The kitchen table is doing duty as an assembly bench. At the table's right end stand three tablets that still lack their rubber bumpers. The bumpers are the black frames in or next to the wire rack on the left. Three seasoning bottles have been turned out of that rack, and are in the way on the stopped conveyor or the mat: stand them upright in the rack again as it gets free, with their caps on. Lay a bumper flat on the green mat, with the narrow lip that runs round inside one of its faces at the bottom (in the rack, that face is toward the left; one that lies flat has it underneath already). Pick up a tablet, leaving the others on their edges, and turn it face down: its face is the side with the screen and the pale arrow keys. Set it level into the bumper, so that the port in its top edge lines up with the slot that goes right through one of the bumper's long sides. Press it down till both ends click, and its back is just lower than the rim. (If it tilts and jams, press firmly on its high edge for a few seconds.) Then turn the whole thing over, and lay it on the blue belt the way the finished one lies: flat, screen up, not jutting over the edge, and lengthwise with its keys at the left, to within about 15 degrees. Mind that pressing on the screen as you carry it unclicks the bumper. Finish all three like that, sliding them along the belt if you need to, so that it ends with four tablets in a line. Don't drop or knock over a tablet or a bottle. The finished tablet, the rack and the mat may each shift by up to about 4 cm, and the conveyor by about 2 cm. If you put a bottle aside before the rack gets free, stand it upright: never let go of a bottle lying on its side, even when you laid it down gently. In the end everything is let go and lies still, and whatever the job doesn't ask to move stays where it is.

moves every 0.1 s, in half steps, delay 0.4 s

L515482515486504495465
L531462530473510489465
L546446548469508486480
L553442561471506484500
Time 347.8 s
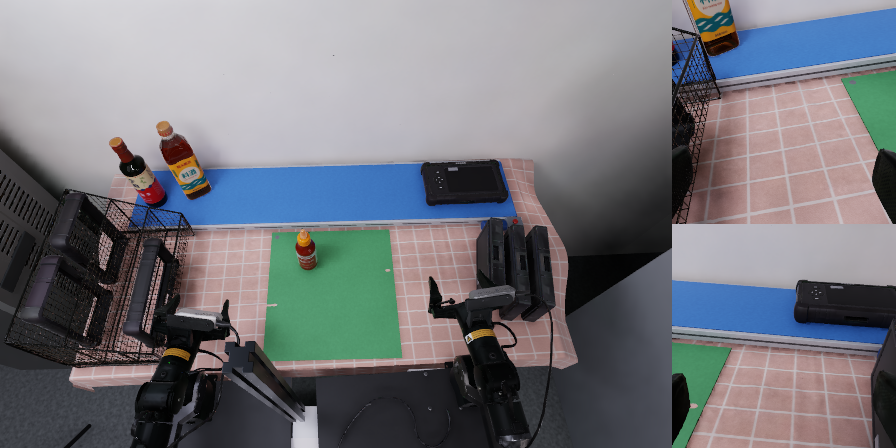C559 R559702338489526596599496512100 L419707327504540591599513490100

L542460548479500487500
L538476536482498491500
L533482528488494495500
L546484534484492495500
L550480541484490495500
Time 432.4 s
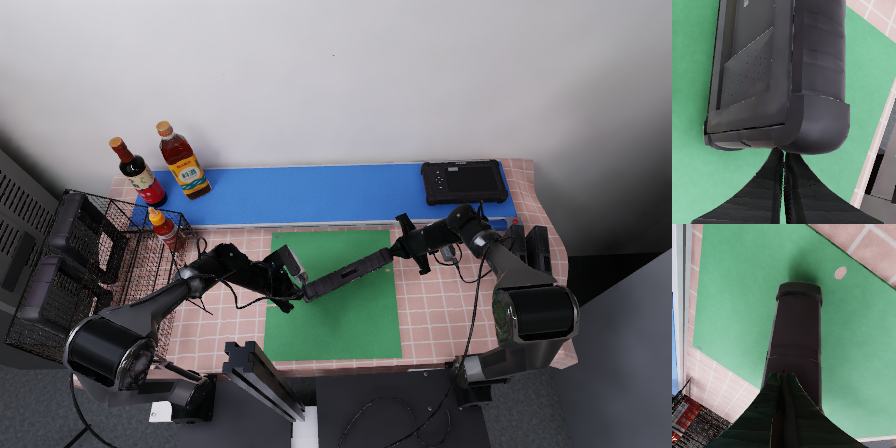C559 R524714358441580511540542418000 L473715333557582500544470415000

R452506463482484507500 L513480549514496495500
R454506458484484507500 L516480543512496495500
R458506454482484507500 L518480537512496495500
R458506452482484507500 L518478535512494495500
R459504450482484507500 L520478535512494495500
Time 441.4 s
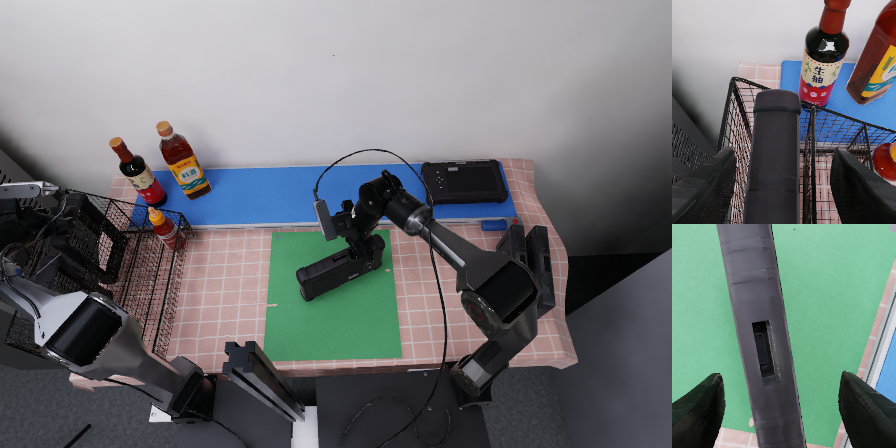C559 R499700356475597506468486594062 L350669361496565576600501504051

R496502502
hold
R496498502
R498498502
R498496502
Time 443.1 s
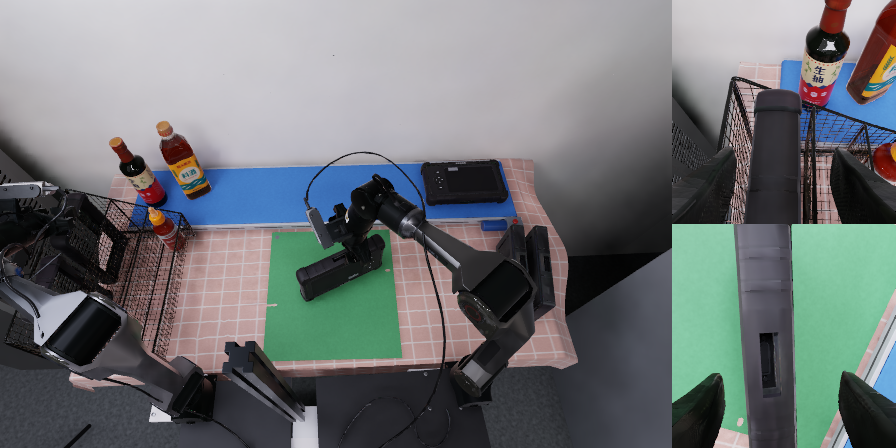C559 R497702355478597506459485590062 L350670361497565576600500504051

R498542492492498498500 L504538504
R498522492 L504524504
R498508494 L504512502
R498504494 L506508502
R498504494 L506508502498500498460
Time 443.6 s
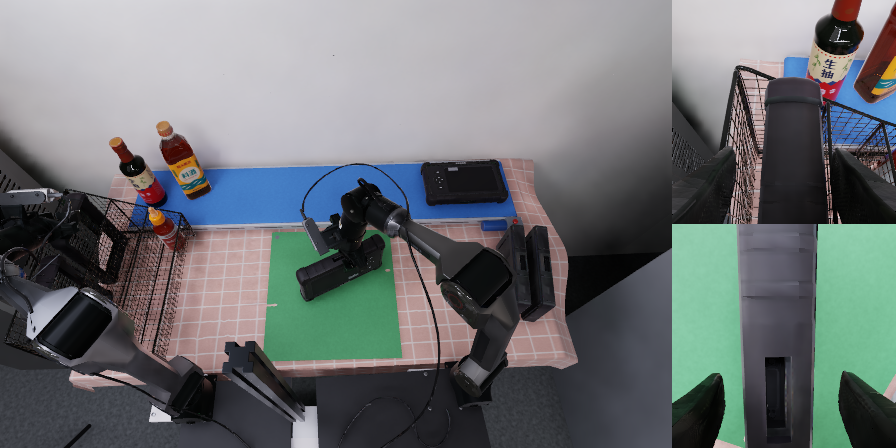C559 R497713354484599498456494589062 L347677363498564577600500503051

R498504494 L506508500498500498460
R500504494 L504508500498500498462
R500502496 L504506500498500500462
L504506500498500500462
R500498500500500500460 L502506500
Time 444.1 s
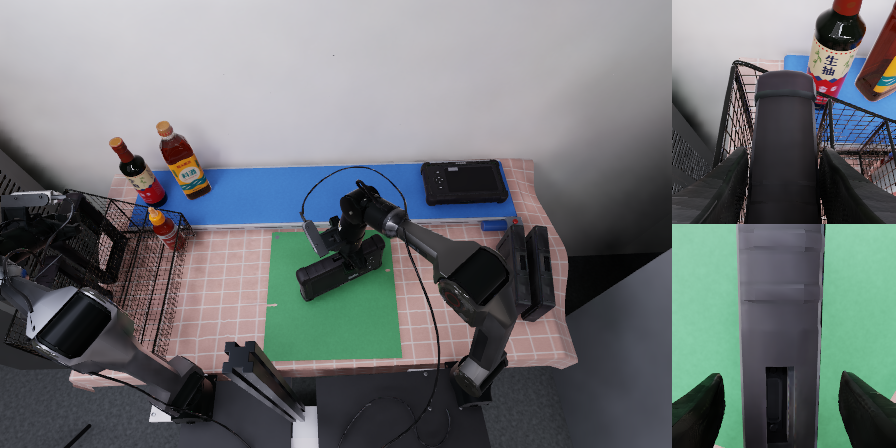C559 R497714354484599497455495589062 L347678364498564577600500503038

R500498500500500500460 L502506500
R500498500500500500460 L502504500
R500500500500500500463 L502504500
R500500500500500500463 L502506500
R500500500500500500463 L502504500
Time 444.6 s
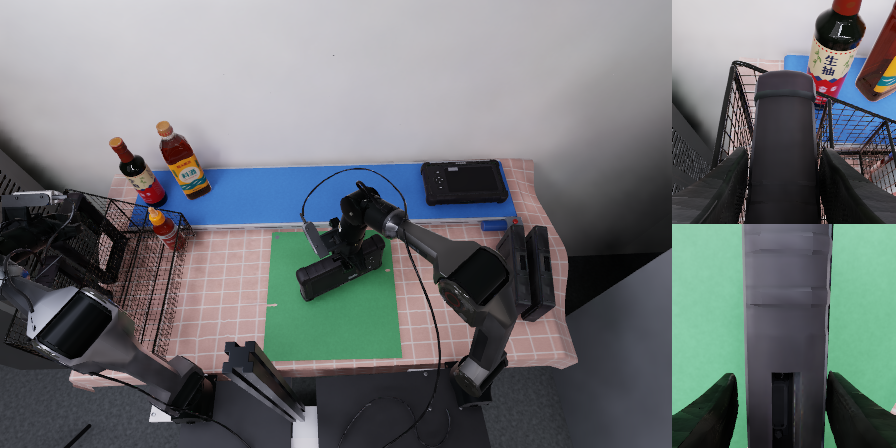C559 R497715353484599496455496589042 L347678364498564577600500503038

L500504500
L500504500
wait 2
R502474498504502502490
R504452496508502506490 L500504500
R506438494510502507490
R502440500512502509490
R500440502512504509490
R500442504512504509490
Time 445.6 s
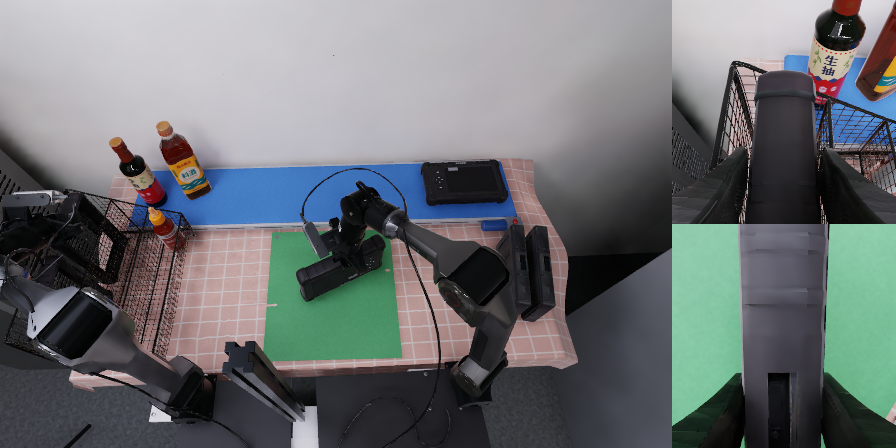C559 R497715353484599497455496589037 L347678364497564577600501503038

R500442502512504509490
R500444504513502511490
R498448504513502511490
R498452504512502509490
R498454506512504509490 L500504500
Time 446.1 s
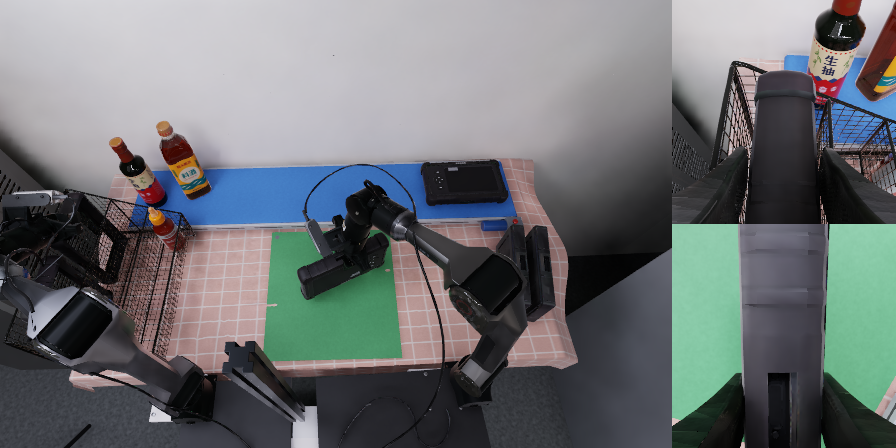C559 R498709352481598499456492589037 L347678364497564577600501503038

R498454506512504509490
R498456506510504509490 L500504500
R498462506510502507490
R496466506508502506490 L500504498
R496468506508502506490
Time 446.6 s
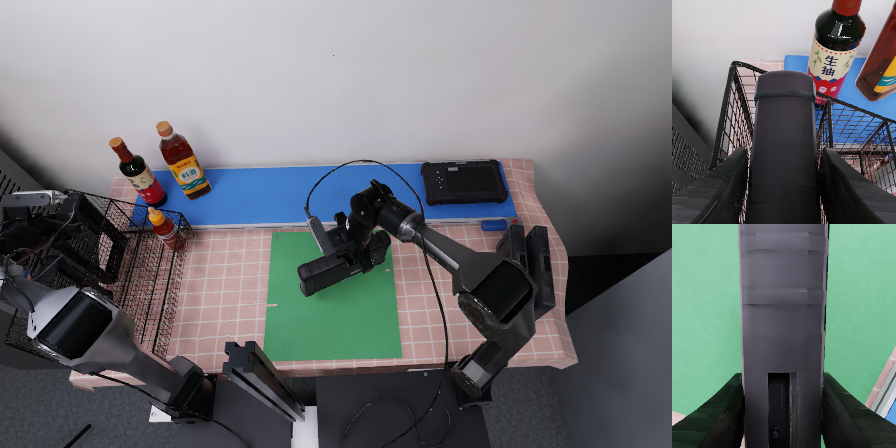C559 R498704351479598503457488589037 L347678364497564577600501503038

R496468508508502506490 L500504500
R496468508508502506490 L500504500
R496468508508502506490
R496472508508502506490
R496480508506502504490
R496488506
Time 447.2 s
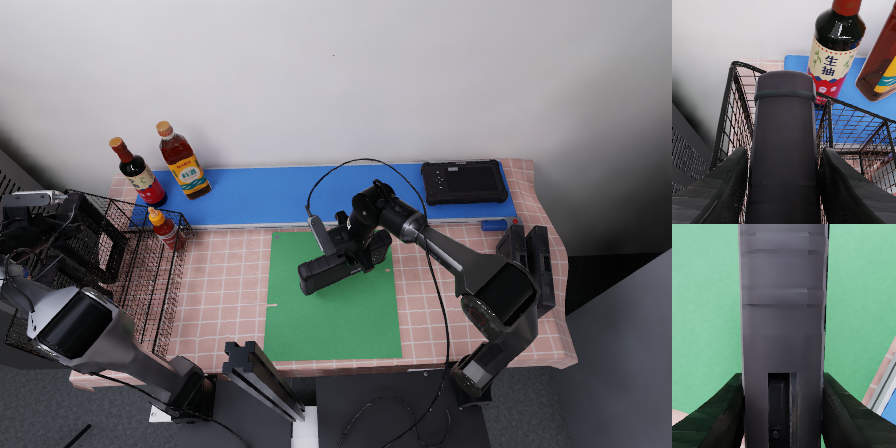C559 R499703351478598503457487589037 L347678364497564577600501503038

R498496504
hold
hold
hold
R500502506496514506490 L500504498
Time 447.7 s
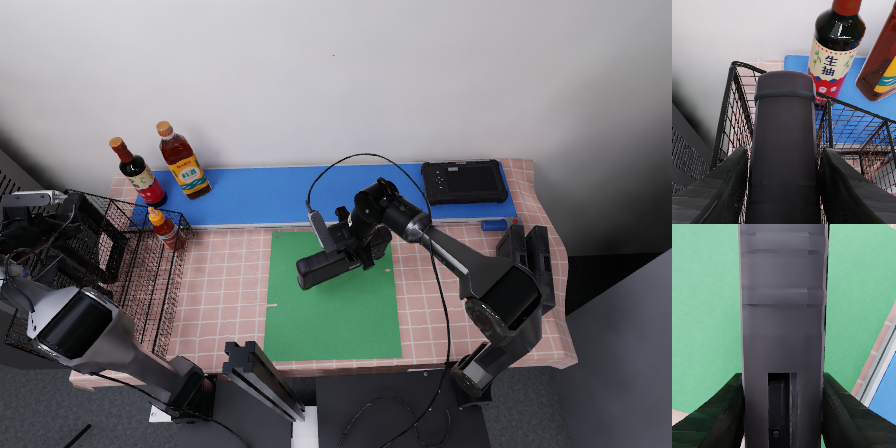C559 R498699352476597507458484589037 L347678364497564577600501503038

R501502514491530510490
R501502520489542515490
R503502524487548517490
R503502526487550519490
R501500526487550519490
R501498526485550521490
R501496526487550521490 L500504498
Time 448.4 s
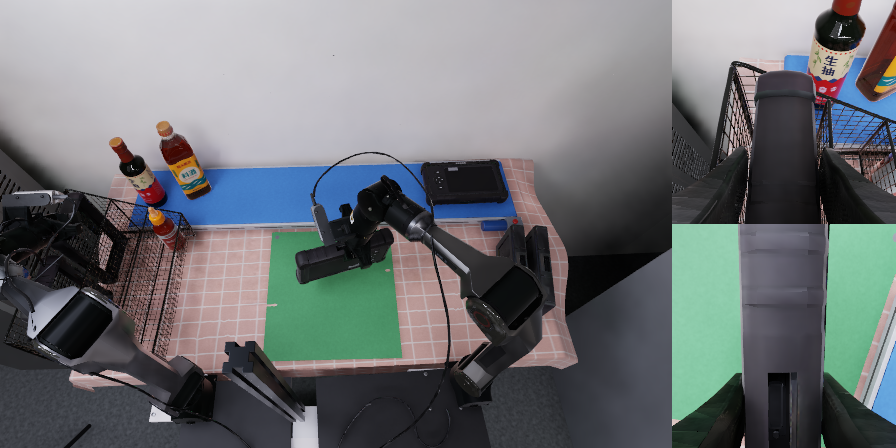C559 R499699353473596507472485595037 L347678364497564577600501503038

R501494526487552521490
R501494526487552523490
R501492528487550523490
R500492530487550523490
R498492532487550525490
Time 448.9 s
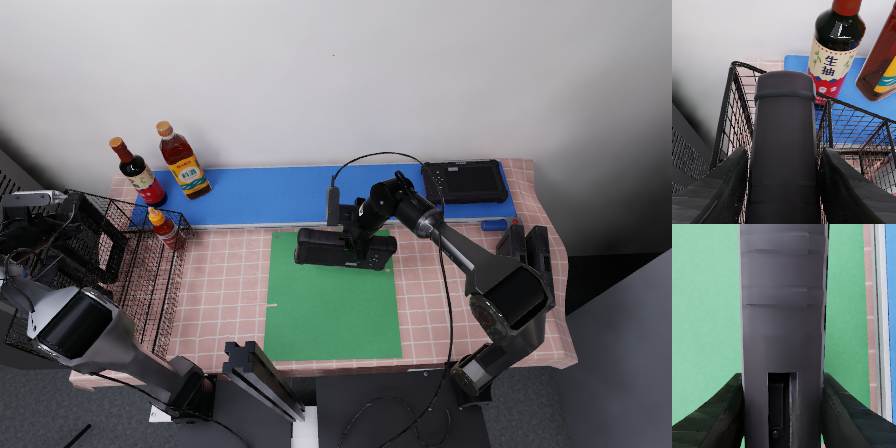C559 R500699357466594509506493600037 L347678364497564577600501503038

R498492532487550525490
R496492532489550525490
R496490534489552525490
R498490536491552528490
R498490538490552530490
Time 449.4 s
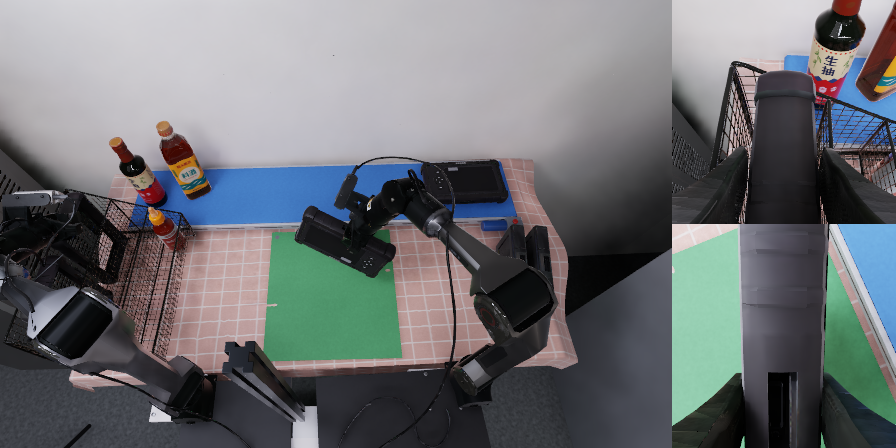C559 R501698362458590513539504592037 L347678364497564577600501503038

R500492540490550530490
R500490542490550530490
R500490542492552530490
R502488544494552530490
R504488546496552532490
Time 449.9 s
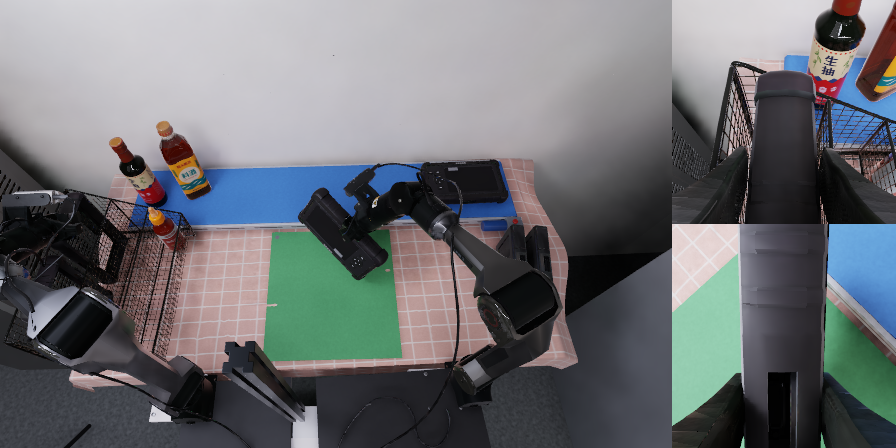C559 R501698366452585521565518574037 L347678364497564577600501503038

R505486548496552532490
R507484550498552532490
R509482551498552532490
R513480551500554532490
R515480553502554532490
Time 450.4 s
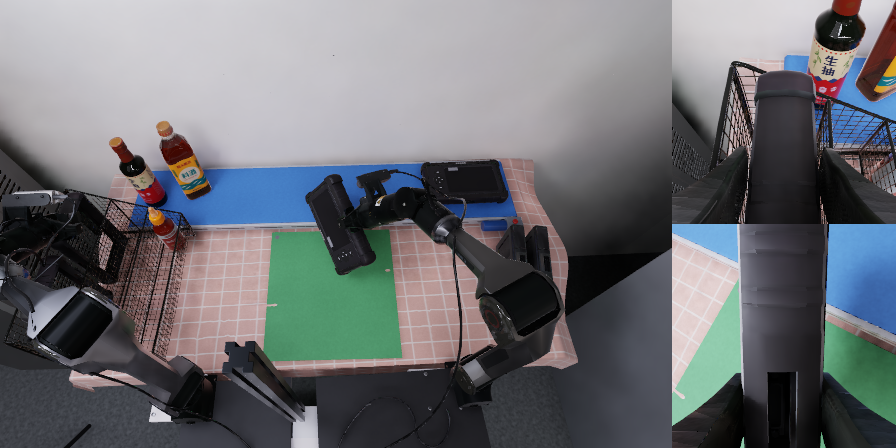C559 R500698372447579531580534549037 L347678364497564577600501503038

R515478553504552532490
R515476553506552532490
R515476553508552532490
R517478551508552534490
R521482553510550533490
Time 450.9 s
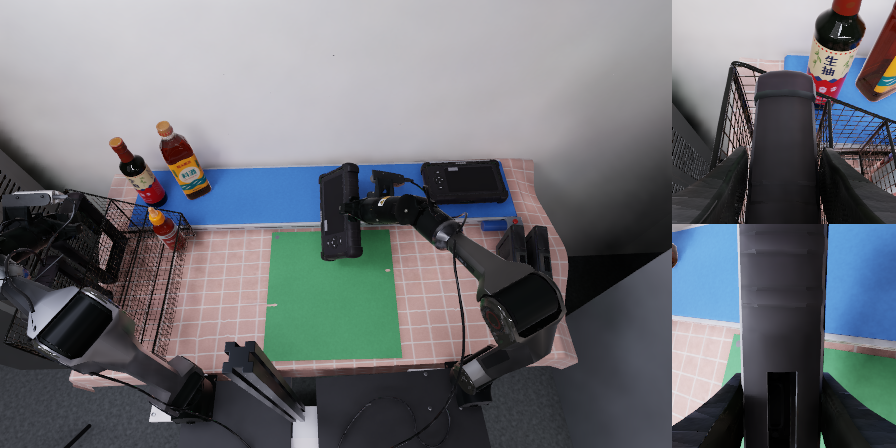C559 R501698379447571546584550519037 L347678364497564577600501503038

R523484553512548531490
R527488555512550531490
R529492556515552529490
R535496556515552527490
R539500556515554527490
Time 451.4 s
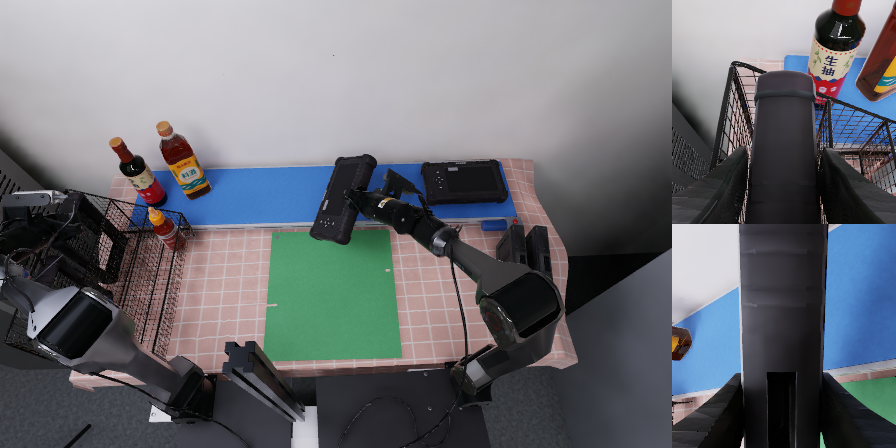C559 R503697386452561563575566494037 L347678364497564577600501503038

R543504554517552527490
R545506552519552525490
R547508553519552525490
R549508551521552523490
R551510551523552523490
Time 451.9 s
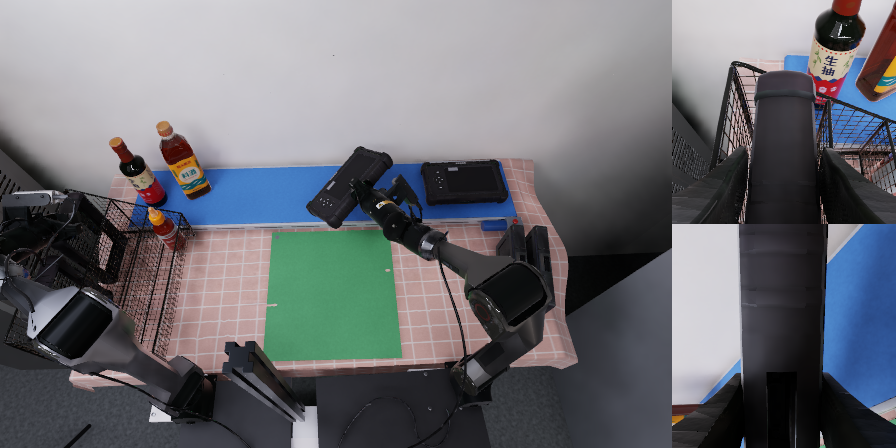C559 R507699395464550579556579475037 L347678364497564577600501503038

R553508551525552523490
R553506551527550521490
R554504549529550522490
R556506545529550522490
R554506539529546520490
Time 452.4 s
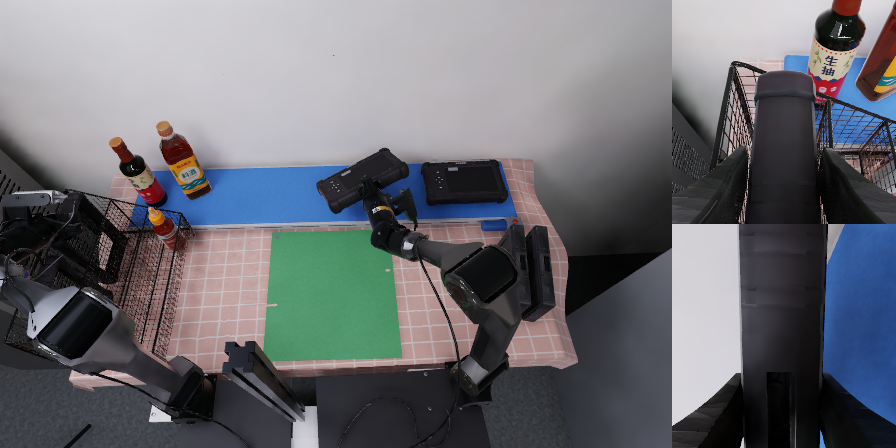C559 R514707403485542589531588464037 L347678364497564577600501503038

R543496528525534511490
R529490518520520503490
R517488513514510499490
R511490513512506497490
R511494513510506497490
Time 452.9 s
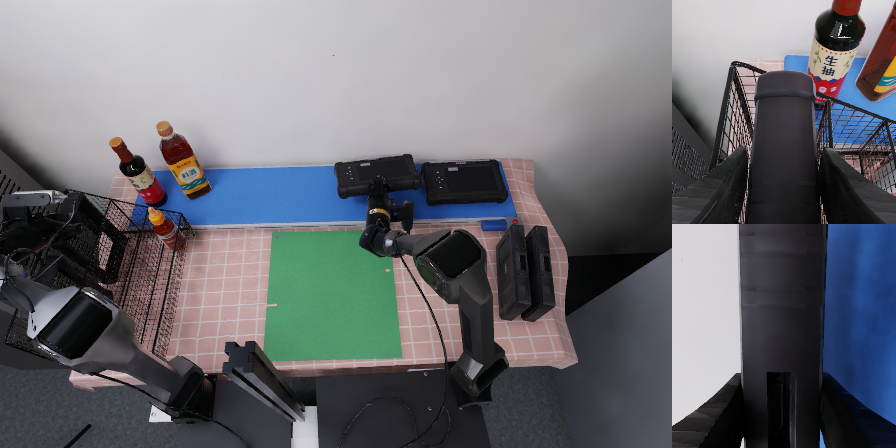C559 R522716411509534594506594465037 L347678364497564577600501503038

R509494511508504496490
R509494511508504496490
R509492511508504496490
R509492511508504496490
R510494509508504496490
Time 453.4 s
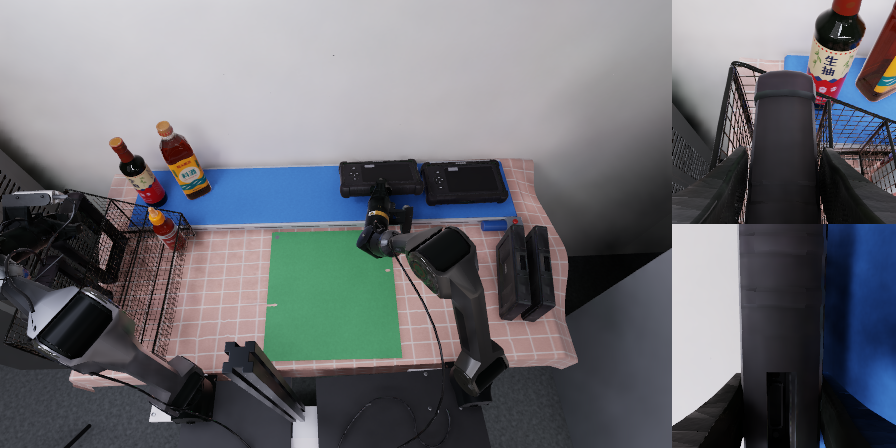C559 R524720412513534593501594465037 L347678364497564577600501503038

R512494509508504496490
R512496507506504496490
R512498507506504496490
R512498507506504496540
R512498505506502496540
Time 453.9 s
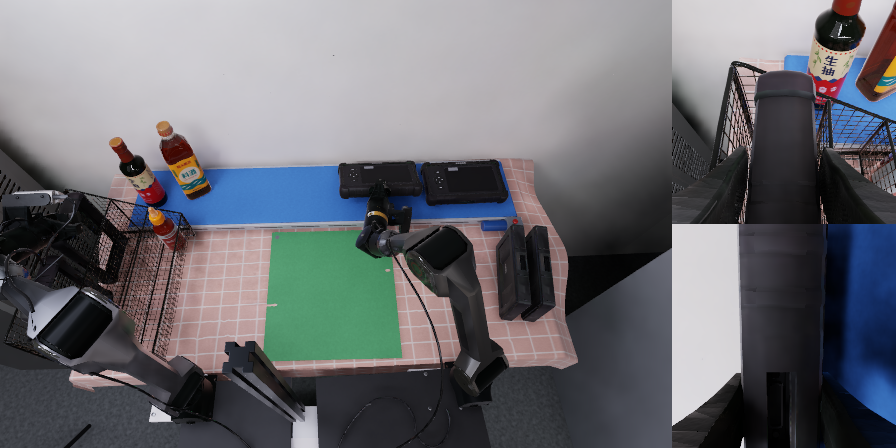C559 R523722412513535593501594465037 L347678364497564577600501503038

R512498505504502494540
R512504503502502492536
R512506501502500492521
R510508501500500492508
R510510499500500494500
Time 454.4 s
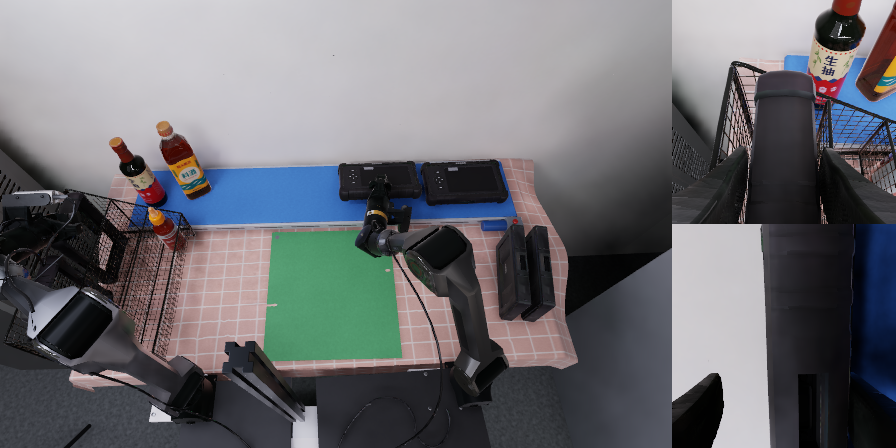C559 R523721413513533593499594466071 L347678364497564577600501503038

R510508499
R510504499
R510504499
R510504499
R506504498
